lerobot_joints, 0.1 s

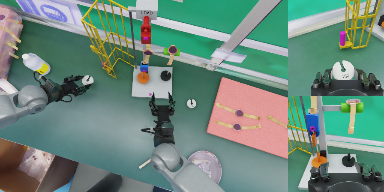R joints -23 27 -47 118 72 -3 41, 529 -148 132, 83 25 -49, 29 -96 0, 64. L joints 26 -25 36 -105 -69 26 -16, 508 214 62, 63 -31 -71, -45 -90 -1, 54. Camera 295 -137 997, 23 7 -97, 28 -96 0
{"right_j1.pos": -23.4, "right_j2.pos": 27.0, "right_j3.pos": -47.4, "right_j4.pos": 117.9, "right_j5.pos": 72.3, "right_j6.pos": -2.9, "right_j7.pos": 41.0, "right_grip.pos": 72, "left_j1.pos": 25.7, "left_j2.pos": -25.4, "left_j3.pos": 36.4, "left_j4.pos": -105.0, "left_j5.pos": -69.3, "left_j6.pos": 26.2, "left_j7.pos": -15.9, "left_grip.pos": 60}

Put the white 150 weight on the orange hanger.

{"right_j1.pos": -23.4, "right_j2.pos": 23.9, "right_j3.pos": -47.2, "right_j4.pos": 117.2, "right_j5.pos": 74.0, "right_j6.pos": -3.3, "right_j7.pos": 38.4, "right_grip.pos": 72, "left_j1.pos": 26.0, "left_j2.pos": -27.3, "left_j3.pos": 36.3, "left_j4.pos": -107.8, "left_j5.pos": -70.4, "left_j6.pos": 27.3, "left_j7.pos": -19.5, "left_grip.pos": 14}
